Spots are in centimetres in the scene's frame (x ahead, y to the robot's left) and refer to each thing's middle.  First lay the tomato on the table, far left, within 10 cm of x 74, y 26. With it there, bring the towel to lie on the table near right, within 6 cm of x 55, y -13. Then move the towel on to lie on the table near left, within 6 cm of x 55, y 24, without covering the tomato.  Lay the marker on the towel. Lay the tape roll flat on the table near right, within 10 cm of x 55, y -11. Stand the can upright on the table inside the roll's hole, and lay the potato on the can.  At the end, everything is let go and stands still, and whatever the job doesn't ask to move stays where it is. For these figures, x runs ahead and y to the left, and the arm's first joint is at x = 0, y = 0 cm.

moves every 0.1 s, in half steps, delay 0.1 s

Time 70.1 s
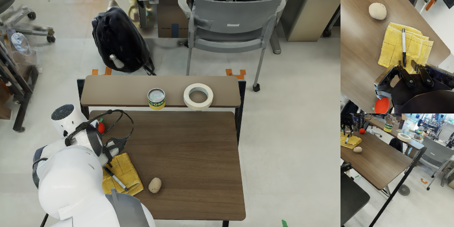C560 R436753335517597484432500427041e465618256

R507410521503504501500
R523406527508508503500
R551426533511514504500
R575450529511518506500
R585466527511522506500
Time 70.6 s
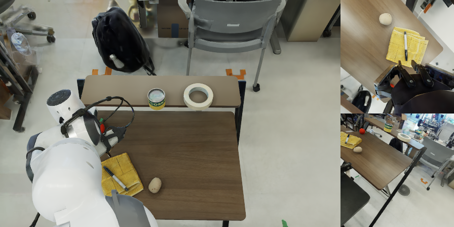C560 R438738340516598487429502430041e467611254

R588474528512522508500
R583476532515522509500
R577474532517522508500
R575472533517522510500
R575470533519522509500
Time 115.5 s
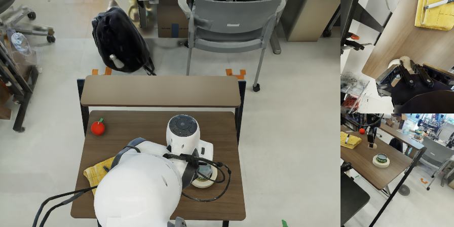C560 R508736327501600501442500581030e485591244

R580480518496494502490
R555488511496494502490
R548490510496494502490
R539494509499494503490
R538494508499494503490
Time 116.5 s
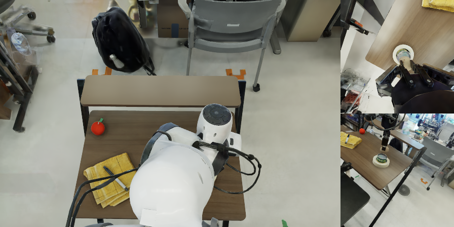C560 R527732332501600500442500581030e492592247

R497522499499494503490
R498522501499494503490
R497520503
R495514504502496504490
R495508504502496504490
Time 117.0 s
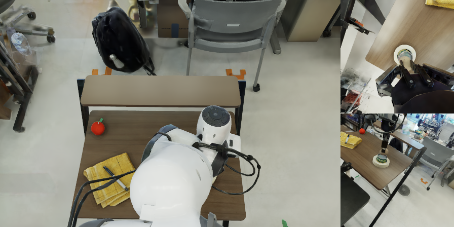C560 R527735331502600498441502581030e492594248

R493504505503496503490
R493502505504496505490
R493500505504496505490
R493500505504496505490
R495500504503496503490
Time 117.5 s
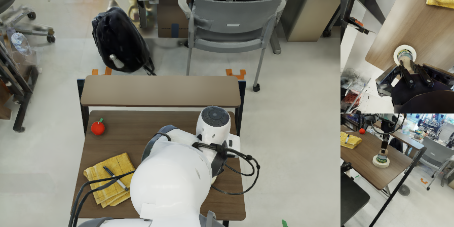C560 R527736331502600498441502580030e492595249

R497500503
hold
hold
hold
hold
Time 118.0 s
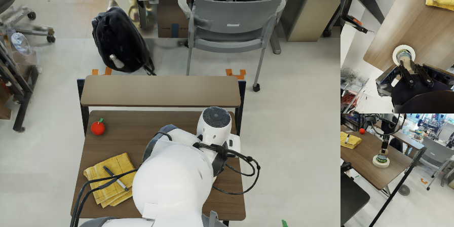C560 R527736332501600500439501580029e493595249

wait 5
R499508498
R499516498
R497520499
R500520500
R501522502
R502524504
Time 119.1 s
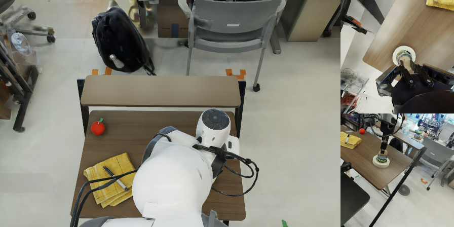C560 R526738331500600500440500580029e493595249

R502526506
R502528506
R505522507
R505518507
R505514507500500500536
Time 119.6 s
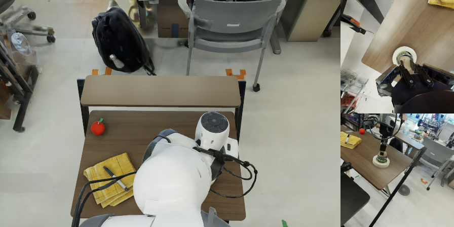C560 R526740331500600500440500580029e493596250

R505512507500500500536
R503512507500500500536
R503512507500500500527
R503510507500500500518
R502506510500500500510
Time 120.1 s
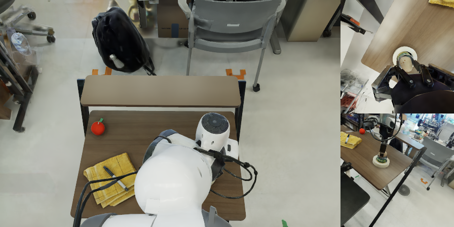C560 R526741330500600500440500580059e493597251

R501502508
R501500506
R501498502
hold
R498498496
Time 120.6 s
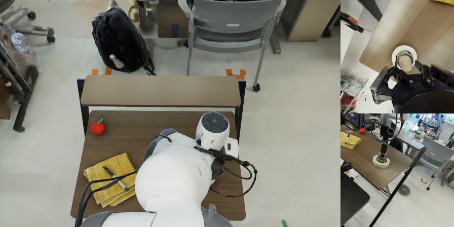C560 R527742332500600500440500580065e493598252

R498498496
R498498496
R498498496
R498498496
R498498496
R498498496
R498498496
R498498496
R498498496
R498498496
R498498496
R499498498
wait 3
R499460498500500500510
R499422498500500500510
R499382498500500500520
R502354495499500498512
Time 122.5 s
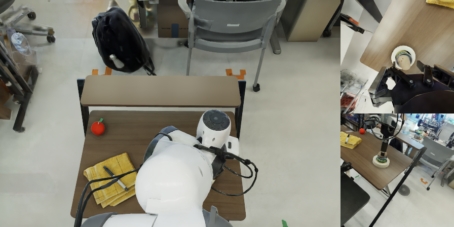C560 R526738333499600500440499580076e493596250

R502366488498500496516
R501390482498502494507
R499436478498504494505
R500474480497504493500
R504498483497504493500
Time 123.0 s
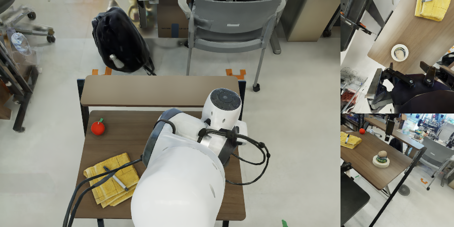C560 R526717334497600501438497579092e494586240

R505506487496504491500
R507504491496504491500
R508502494498504490500
R506500498499504492500
hold
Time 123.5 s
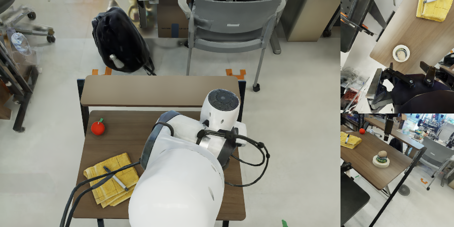C560 R526717332499600500439500579092e493585239

R503502501
R503502503
R505502502
R504502505
R502502504
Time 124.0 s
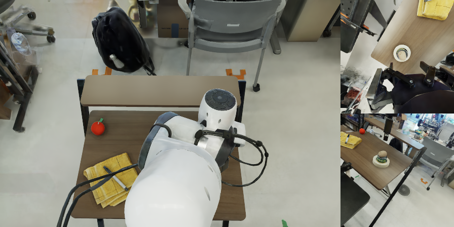C560 R526717331500600499440501580092e492585239

R502502504
R502502504
hold
hold
hold
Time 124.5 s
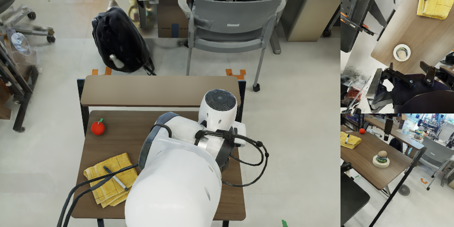C560 R526717331501600500440501580092e492585239

hold
hold
hold
hold
hold
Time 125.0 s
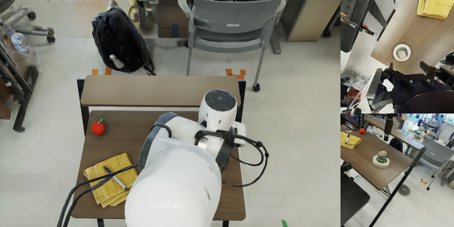C560 R527717331501600500440501580092e492585239

hold
hold
hold
hold
hold
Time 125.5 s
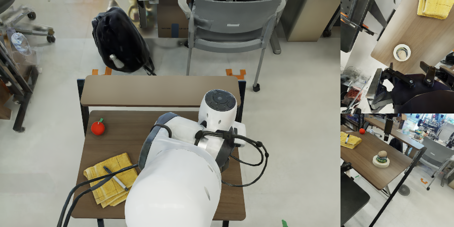C560 R527717331501600500440501580092e492585239

done
